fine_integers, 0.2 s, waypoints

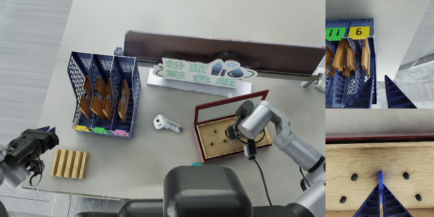R 356 -249 83, 0 0 -100, -21 98 0, 6. L 352 454 242, 55 -8 -83, 14 99 0, 21. Camera 71 49 1255, 33 0 -94, -2 -100 0
35570,-24906,8333,3341,-31231,-68,601,35243,45363,24183,1855,25509,-528,2143

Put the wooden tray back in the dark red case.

35687,-24821,7670,3338,-31239,-80,0,35254,45357,24186,1860,25520,-535,2204
